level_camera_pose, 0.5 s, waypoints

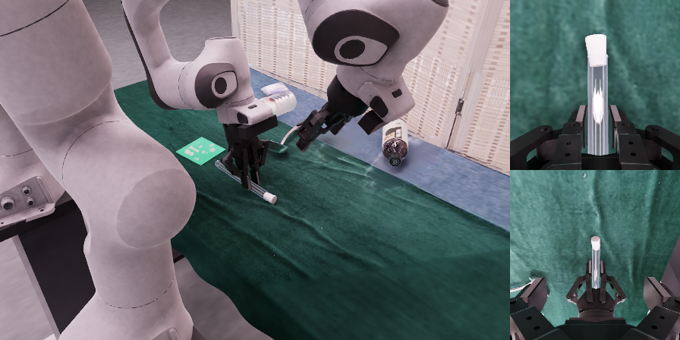R 118 415 699, -32 88 35, -73 0 -68, 85. L -10 612 835, 18 96 -20, -74 0 -67, 19. Camera 639, 0 57 82, 100 0 0
R529604425468588535427500432085 L497653459518596480426500433019

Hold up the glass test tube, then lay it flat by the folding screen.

R529604424468588535426500432085 L498653459518596480426500433004
